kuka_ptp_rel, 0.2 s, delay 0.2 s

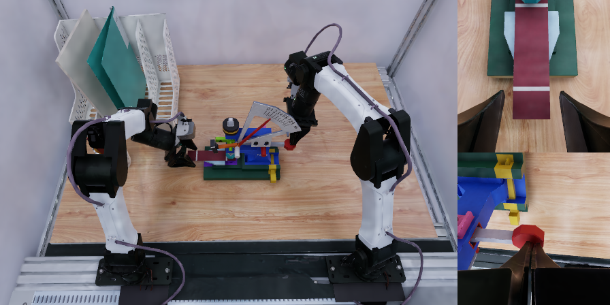R joints 22 118 111 -80 -8 23, 334 -133 137, -2 13 -99, -2 -99 -13, 0. L joints -2 109 67 -45 60 87, 332 161 59, -1 -87 -50, -100 2 0, 54. Camera -200 51 920, 53 0 -85, -1 -100 -1

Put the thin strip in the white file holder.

R: PTP_REL {A1 0.04, A2 0.32, A3 -0.45, A4 0.43, A5 0.36, A6 0.03}
L: GRIP(54.0)
